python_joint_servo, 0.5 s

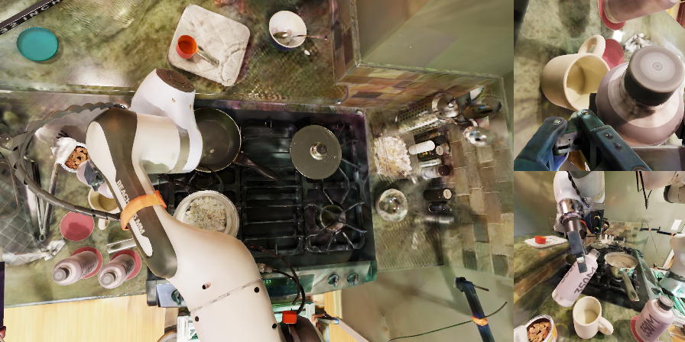R joints 35 27 -14 -81 44 89 -10, 505 412 206, -48 46 -75, -26 74 62, 63. Camera 444 216 929, 13 -23 -96, -1 -97 23
arm.servo_j([0.619, 0.469, -0.252, -1.413, 0.762, 1.557, -0.174])
arm.gripper.move(0.063)

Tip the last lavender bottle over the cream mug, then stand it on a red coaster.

arm.servo_j([0.601, 0.427, -0.177, -1.616, 0.990, 1.766, -0.710])
arm.gripper.move(0.024)
